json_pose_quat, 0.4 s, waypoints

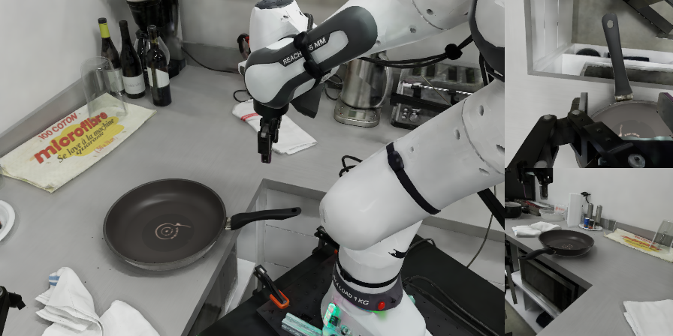R 331 -55 502, 6 -6 -100, -58 81 -8, 69. Camera -261 488 1088, 60 -50 -62, -64 -77 0
{"arm": {"position": [0.331, -0.055, 0.502], "rotation": [0.019, -0.304, 0.952, -0.037], "gripper": 0.069}}

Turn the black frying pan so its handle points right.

{"arm": {"position": [0.349, -0.021, 0.351], "rotation": [-0.004, -0.410, 0.912, 0.000], "gripper": 0.070}}
